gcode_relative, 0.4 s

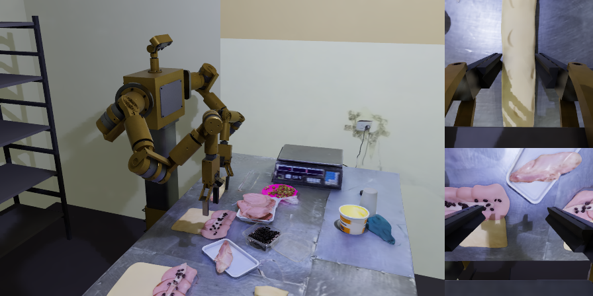R 428 -474 155, -1 0 -100, -2 -100 0, 91. L 300 -13 24, 5 -35 -94, -99 -12 0, 51. Camera 932 -1743 914, -32 88 -34, 94 34 0

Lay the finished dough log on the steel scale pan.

T1 G91 G1 X0.0 Y0.0 Z0.0 A0.0 B0.0 C0.0 S90.3
T2 G91 G1 X-0.2 Y0.7 Z8.1 A0.1 B0.0 C0.4 S46.1
